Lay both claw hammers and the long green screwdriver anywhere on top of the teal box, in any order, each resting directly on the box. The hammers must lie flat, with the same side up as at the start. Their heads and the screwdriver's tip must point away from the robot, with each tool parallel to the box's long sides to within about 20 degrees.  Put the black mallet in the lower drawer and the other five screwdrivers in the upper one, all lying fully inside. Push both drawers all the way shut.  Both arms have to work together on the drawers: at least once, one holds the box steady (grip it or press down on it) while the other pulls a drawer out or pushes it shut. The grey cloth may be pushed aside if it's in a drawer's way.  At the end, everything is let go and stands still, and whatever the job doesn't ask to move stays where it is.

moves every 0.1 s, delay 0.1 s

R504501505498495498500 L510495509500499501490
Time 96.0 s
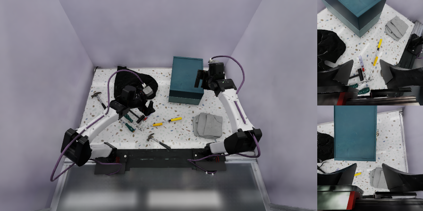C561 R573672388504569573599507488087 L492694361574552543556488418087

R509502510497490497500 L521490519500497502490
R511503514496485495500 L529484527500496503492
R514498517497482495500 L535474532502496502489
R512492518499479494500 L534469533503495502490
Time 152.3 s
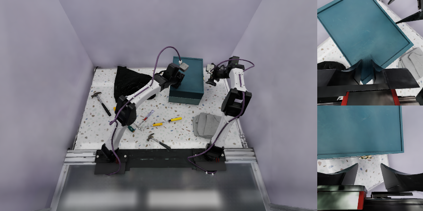C561 R587697422434560545521457588076 L538694405555559559573501432026

R489516509500497502500 L500507497
R488518508499496502500 L500507497
R487519508499496503500 L500507497
R487518508499496503500 L500507497
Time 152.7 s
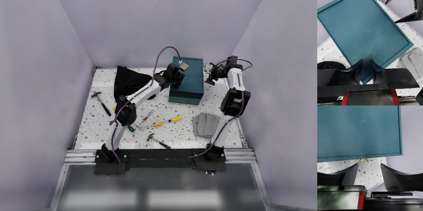C561 R585698424433560545519455587076 L538694405555559559573501432026

R488517508499496502500 L500507497
R490514507499497502500 L500507497
R492512505499497502500 L500507497
R493511504499498502500 L500507497
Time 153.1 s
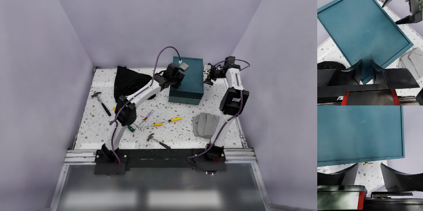C561 R583700425432559544518456588076 L538694405555559559573501432026

R495511504499498502500 L500507497
R495511504499498502500 L500507497
R494511503499498502500 L500507497
R495510502499498502500 L500507497
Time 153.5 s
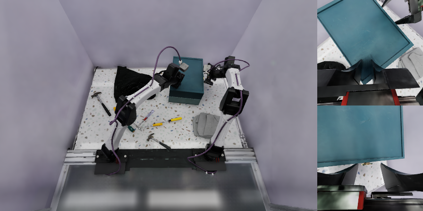C561 R583700426432559543517455588076 L538694405555559559573501432026

R495506501 L500507497
R497502500 L500507497
R498500500 L500507497
R498500500 L500507497
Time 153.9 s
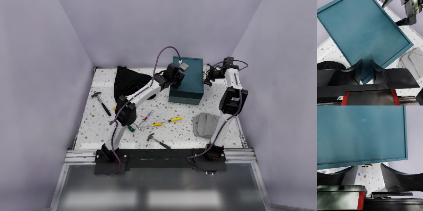C561 R582703426431559542517457588076 L538694405555559559573501432026

L500507497
L500507497
R498500500 L500507497
L500507497
L500507497
L500507497
L500507497
L500507497
R498500500500500501460 L500507497
R498500500500500501460 L500507497
R499500500500500501460 L500507497
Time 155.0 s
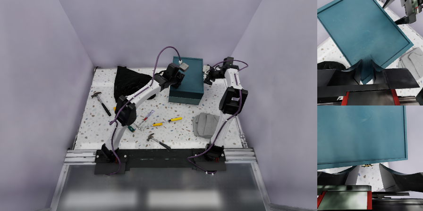C561 R582703425430559541517458589040 L538694405555559559573501432026

R500496503502500500460 L500507497
R500496503502500500461 L500507497
R500496503502500500461 L500507497
R500496503 L499507497
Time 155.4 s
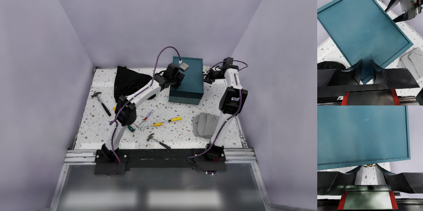C561 R582703425430559541517458589040 L538694405555559559573501432026

R508496502 L499507497
R515496501 L500507497
R527497499502501498490 L500507497
R539497497501502496490 L500507497
R550497495501503493490 L499507498
R559498493500504490490 L499507497
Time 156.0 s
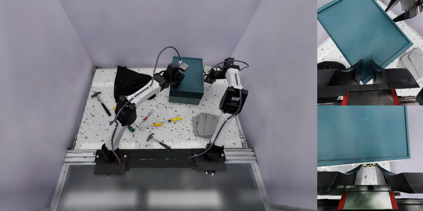C561 R584703425429558540517459589040 L538694405555559559573501432026

R561498493500505489490 L499507497
R559498493500505488490 L499507498
R554498494500505488490 L499507498
R545498495500505488490 L499507498
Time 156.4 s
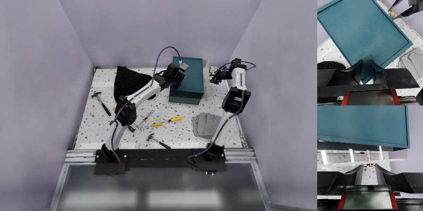C561 R595703424430559540517459590040 L538694405555559559573501432026

R543498495500505488490 L499507497
R540498496500505488490 L499507498
R540498496500505489490 L499507497
R540498496500505489490 L499507497
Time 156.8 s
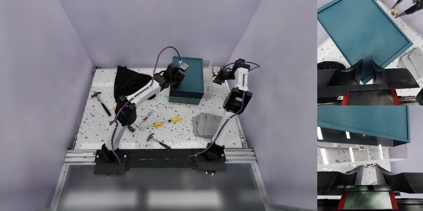C561 R599704423432561541517459589040 L538694405555559559573501432026

R538498496500505489490 L499507498
R538498496500505489490 L499507498
R537498496500505489490 L499507498
R537498496500505489490 L499507497
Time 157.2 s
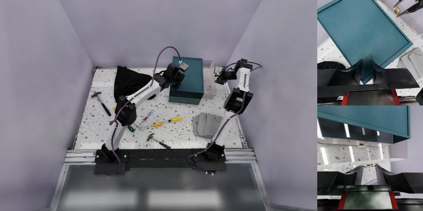C561 R603704423433562541517459589040 L538694405555559559573501432026

R534498496500505489490 L499507497
R531498497500505490490 L499507497
R528498497500504490490 L499507498
R528498497500504490490 L499507498
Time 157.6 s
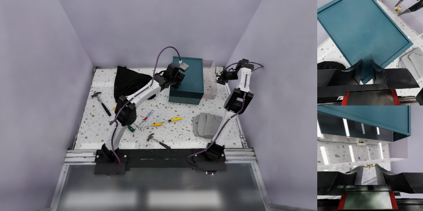C561 R605704423434563541517458589040 L538694405555559559573501432026

R528498497500504491490 L499507498
R527498497500504491490 L499507497
R524498497500504492490 L499507498
R518498498501503493490 L499507498
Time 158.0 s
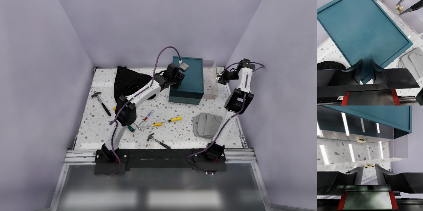C561 R609704422437566542517458589040 L538694405555559559573501432026

R511498499501502495490 L499507498
R507498500500501496490 L499507498
R506498500500501496490 L499507498
R506498500500501496490 L499507498
R506498500500501496490 L499507498
R505497500501501497490 L499507498
R505497500501501497490 L499507498
R505498500501501497490 L499507498
R505498500501501497490 L499507498
R505498500501501497490 L499507498
R505498500501501497490 L499507498
R505498500 L499507498
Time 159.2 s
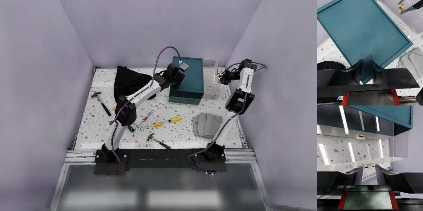C561 R610704422438566543517458589040 L538694405555559559573501432026

R504498501 L499507498
R504498501 L499507498
R504498501 L499507498
R503498502 L499507498
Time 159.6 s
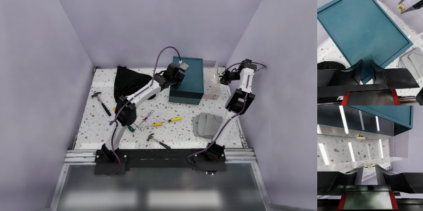C561 R610704422438566543517458589040 L538694405555559559573501432026

R503498502 L499507498
R503498502 L499507498
R503498502 L499507498
R503498502 L499507498
R503498502 L499507498
R503498502501500498521 L499507498
R503498502501500499521 L499507498
R503498502501500499521 L499507498
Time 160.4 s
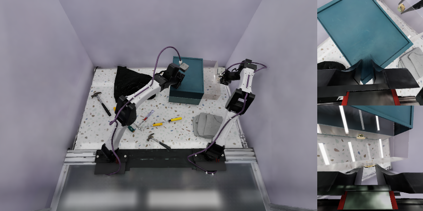C561 R615703424448571547514453587057 L538694405555559559573501432026

R483501494497498510500 L499507498
R464513487491495517500 L499507498
R459519484489494519500 L499507498
R460519484489494519500 L499507498
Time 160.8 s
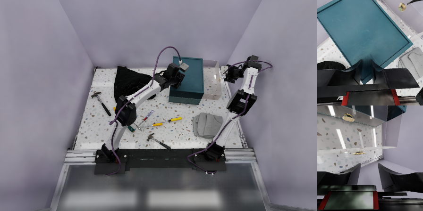C561 R622699426455572554513446583060 L538694405555559559573501432026

R465506481492495518500 L495484495
R475489480497498516500 L491460492
R480473477500500514500 L478456488496498501500
R481454475504501511500 L468454491498496499500
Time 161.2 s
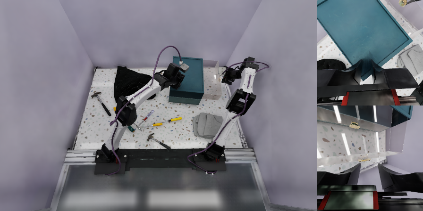C561 R616704423449572547514453587060 L536694400551568553572500430026

R480436476508502509500 L461448498501493495500
R483444481507502509500 L465448502503493493500
R474456482503503511500 L459450500502492493500
R465472483499504513500 L457452505504491491500
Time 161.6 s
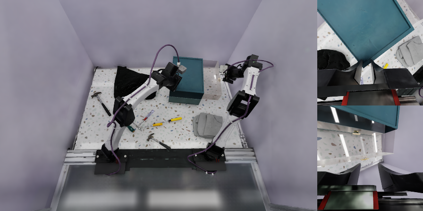C561 R613687419451568555515445582060 L528693394547574548573498432025

R455480480495504515500 L451453508505489490500
R459480484497503513500 L458453514507489489500
R456475487498503512500 L464442521512489486500
R469481490499503510500 L483429527518491482500
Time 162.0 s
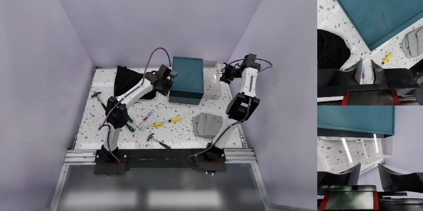C561 R604684415449567555521448583060 L512701387537585539578495437025

R479489491498503510500 L494425528521493481500
R488493493498502508500 L503423532522494481500
R492496494497501508500 L506427533522495482500
R492497493497500507500 L507430534522495482500
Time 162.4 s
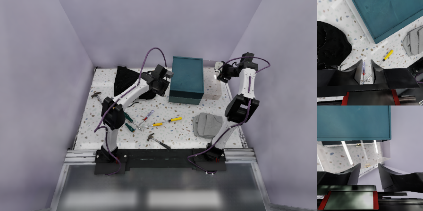C561 R601682414449565556524448582060 L509699386537585538579493439025

R492496492497500507500 L507430535522495482500
R492496493498499506500 L507432534522496483500
R479493489497501507500 L495438528519494484500
R466489486497502507500 L484451519515494487500
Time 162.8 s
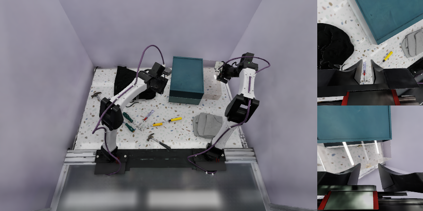C561 R600682414448565555527451583060 L507693388539581544581493441025

R467489487498502506500 L484469512510495491500
R462486491500502505500 L478490506504495495500
R464489495500504504500 L475504503500495497500
R461496493498506504500 L469512499497494498500
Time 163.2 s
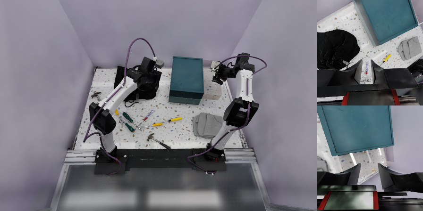C561 R588678408444563554532456584060 L498681389541574552584491447025

R469497496498505502500 L475508501499495498500
R471496497499507501495 L474502499500495497500
R473497498500508501495 L473502497500495497500
R468501495499509501500 L466506495498495498500
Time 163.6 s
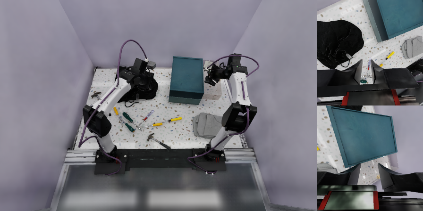C561 R576677404442562553536461585056 L487682387538577552588488453025

R473500499500507500500 L473506499498496499500
R474497501501508500500 L472507499498496499500
R475498502501510501500 L472510497497496500500
R469501498500511501500 L464513494496495500500
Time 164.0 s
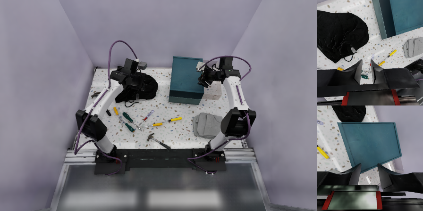C561 R565676401442562553539464585056 L477682385535578552591486460025

R473500500501509501500 L471509497498496500500
R474497502502509501500 L471508497499497500500
R475497503502510501500 L471508496499498500500
R468499501502511501500 L464512495497497501500
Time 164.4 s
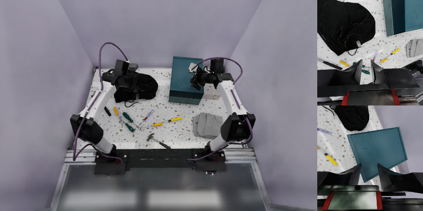C561 R554676397442561554544468584056 L465682382531580551594484469025

R473499502502509501500 L470511498498498501500
R474497502503510501500 L471511497498498502500
R475496504503511502500 L470512496498499502500
R469498502502512502500 L463512495497497502500
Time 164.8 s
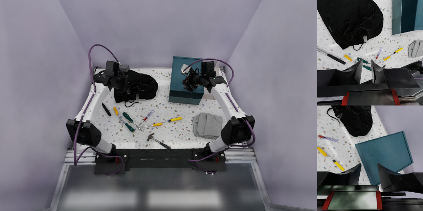C561 R543677393443561554548471583056 L454683379527582550596483477025

R473497503503510502500 L469511498
R473496504503510502494 L470511497498499502505
R473496504503512503494 L469512496498499502505
R466495502503512503500 L462513495497498502500
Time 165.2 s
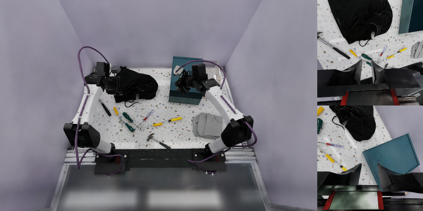C561 R532677390444561556554475581051 L441683375522585549598483485030

R471496503504510503500 L469512497
R472496504504511503500 L470512497498499501500
R473497506504512503500 L469512496498499501500
R466497504503512504500 L461513495498498501500
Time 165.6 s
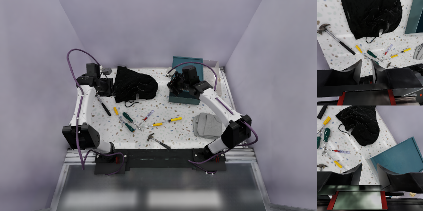C561 R521676386445560558558478578051 L430684372518586547598483493030

R470498505503510503500 L468512498498499502500
R469501507503511503500 L469512498498500502500
R468502510503512504500 L469512498498500502500
R460501509503512504500 L461511497498498502500
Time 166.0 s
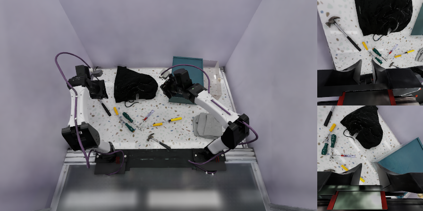C561 R511677382445560559562482576051 L419685369513588546599484501030

R465497510504510504500 L465511500
R465495511505511505500 L466511502499499502500
R465495512505512506500 L465510504499500502500
R459497510505513507500 L457510503498498502500
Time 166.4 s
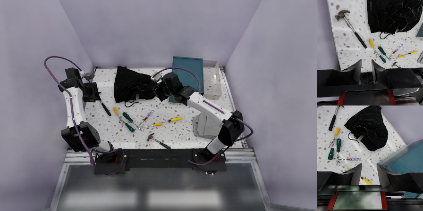C561 R500679378446560559565486574051 L408686365509589544598486510030

R463498510505511506500 L463509506
R464500510505511506495 L463509506499499502500
R464501511505512507495 L462509504500499502500
R457501509505512508500 L454509503500497502500
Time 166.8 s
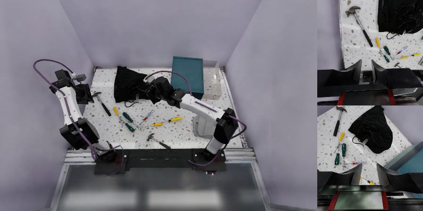C561 R491682375446559560568489572048 L398687362505591542598487516030

R463501509505511507500 L461509504
R463504508505511507500 L476508509
R464505510505512507500 L490508512501505501500
R458507508505512508500 L495507513501505501500
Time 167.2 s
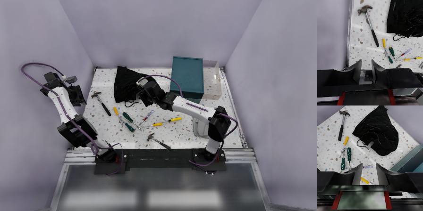C561 R480686373447558561572493569046 L389687360502591541596488523030

R464505508505510507500 L495507514501505501500
R464508507505511507500 L495507514501505501500
R465508508505512508500 L495507514502504501500
R458510508506512509500 L495507512502504501500
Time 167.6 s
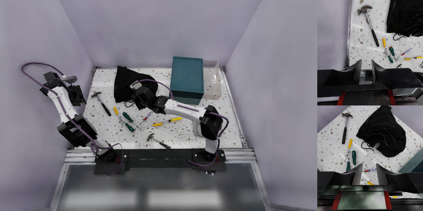C561 R469691370448557563576497565046 L388688360503592540597488522030

R465509507506510508500 L496504510502502501500
R466512506505510507495 L497501507502502502500
R465511508505511508495 L498500505
R459512507505512509500 L499500503
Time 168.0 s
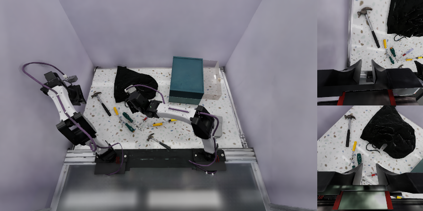C561 R460697367448556565579501562042 L387689362503591541597488520030

R465510506505510508500
R466514504504510507500
R466514505504511508500
R462513506505511509500
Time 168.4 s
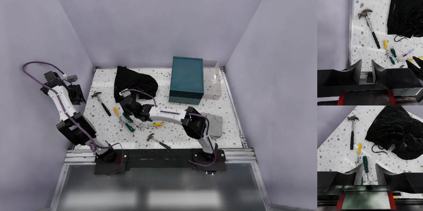C561 R451702365448555566581505559042 L386689363502591542597489519030

R468513505505510507500
R473514503505509506500
R476510506505509506500
R478507508505510506500
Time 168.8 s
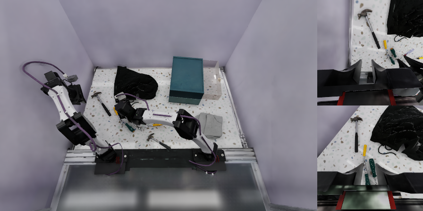C561 R441708363449553567583509556042 L387689363502591542598489519030

R480506508505509506500
R483507507505508504500
R487507506505507503500
R488506507505507503500
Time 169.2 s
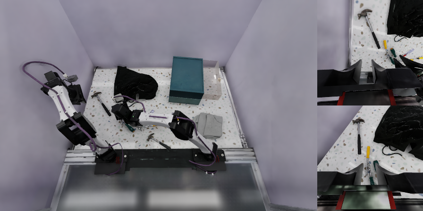C561 R436710362448551569584513553042 L387689363502591542598489519030

R490507507505507502500
R490507507505507502500
R490507507505507502500
R492507507505507501500
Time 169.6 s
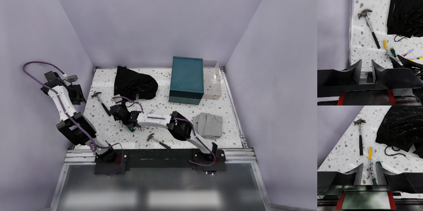C561 R434711362448550569584514552042 L387689363502591542598489519030

R495506507505506501500
R498505508505506500500
R500505508505506500500
R500505508505506500500
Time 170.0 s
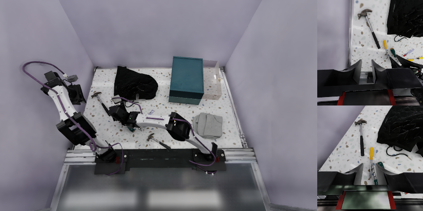C561 R433711361448550570584515552042 L387689363502591542598489519030

R499505508505505500500
R499504507504505500500
R499501506504503500500
R499496504503502501500
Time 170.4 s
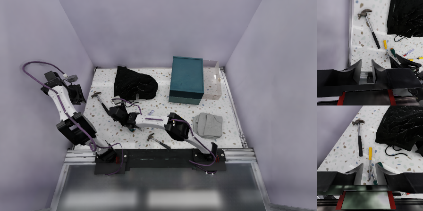C561 R433714363452549573586513549042 L387689363502591542598489519030

R499493503
R499494502
R499496500
R500497499
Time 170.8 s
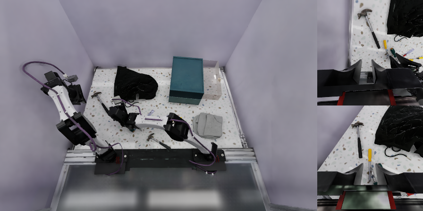C561 R433713363452546575587513548042 L387689363502591542598489519030

R500498499
hold
hold
hold
hold
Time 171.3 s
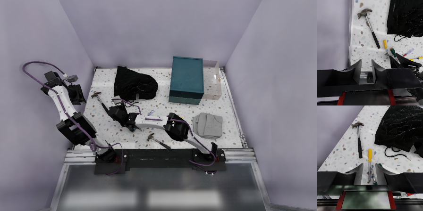C561 R433713364452546575587513548042 L387689363502591542598489519030

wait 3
R494510507
R488521515
R487523516
R488537518498499498495
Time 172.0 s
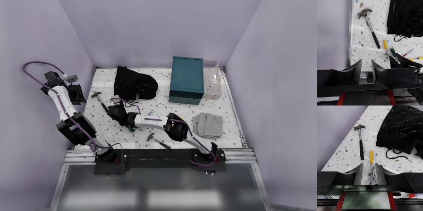C561 R428711365450543575586515549042 L387689363502591541598489519030

R493544519498499496495
R493540523498500497500
R498531520499500497500
R499527518499500497500
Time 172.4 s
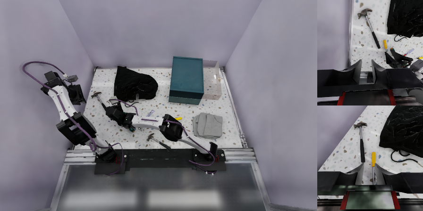C561 R424720368449544574586515550038 L387689363502591541598489519030

R500525515498500497500
R497524514
R500528513498500496500
R504531513497501495500
